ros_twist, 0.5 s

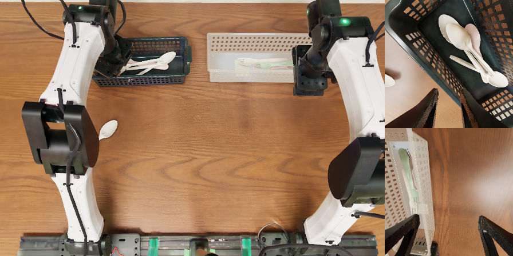R 396 -245 169, 13 -2 -99, -99 3 -13, 69. L 457 215 121, 14 -4 -99, 83 -53 14, 27. Camera 25 31 888, 32 -1 -95, 0 -100 1

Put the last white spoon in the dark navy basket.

right_twist: {linear: {x: -0.001, y: 0.000, z: 0.001}, angular: {x: 0.00, y: 0.00, z: 0.00}}
right_gripper: {position: 0.070}
left_twist: {linear: {x: -0.148, y: 0.068, z: -0.019}, angular: {x: 0.16, y: 0.02, z: -1.38}}
left_gripper: {position: 0.027}
